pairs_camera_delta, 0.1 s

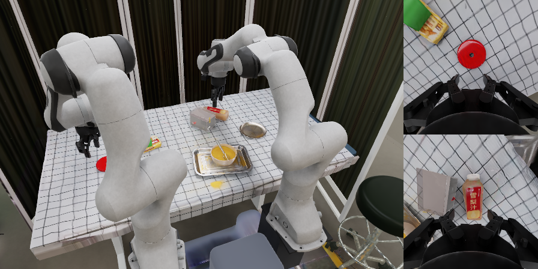R 86 -171 1527, 0 85 52, 39 -48 79, 85. L -479 68 1247, 1 79 61, -25 59 -77, 63. Camera 889, 0 -79 -61

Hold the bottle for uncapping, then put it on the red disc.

R: position x=-11 y=+17 z=+27 rotation rx=-2.1 ry=-2.6 rz=+1.8 grip=+1 | L: position x=+2 y=+20 z=+14 rotation rx=+0.1 ry=-0.4 rz=+0.5 grip=+1
